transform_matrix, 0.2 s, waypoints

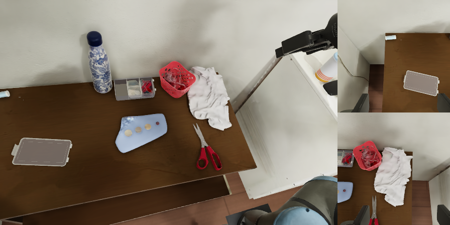R 378 -402 432, 47 1 -88, 2 -100 0, 87. L 376 407 431, 47 0 -88, -2 -100 -1, 87. Camera 89 38 749, 47 -26 -84, -26 -96 15
right matrix: 0.882 0.016 0.472 0.378 0.014 -1.000 0.008 -0.402 0.472 -0.001 -0.882 0.432; gripper: 0.087
left matrix: 0.884 -0.021 0.467 0.376 -0.021 -1.000 -0.005 0.407 0.467 -0.006 -0.884 0.431; gripper: 0.087

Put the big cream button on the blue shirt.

left matrix: 0.878 -0.011 0.478 0.374 -0.014 -1.000 0.004 0.408 0.478 -0.011 -0.878 0.434
